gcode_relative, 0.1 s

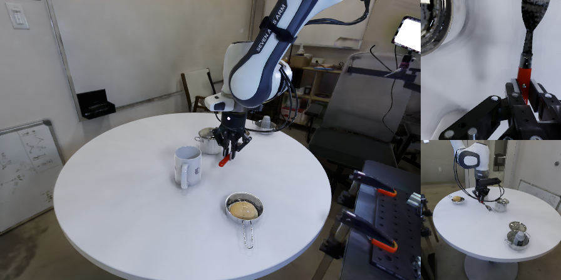R 552 19 56, 2 1 -100, -99 -15 -2, 15. Camera 246 530 424, 53 -71 -47, -79 -62 4

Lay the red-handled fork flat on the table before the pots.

G91 G1 X0.7 Y-0.2 Z-0.6 A0.0 B0.0 C0.0 S0.1
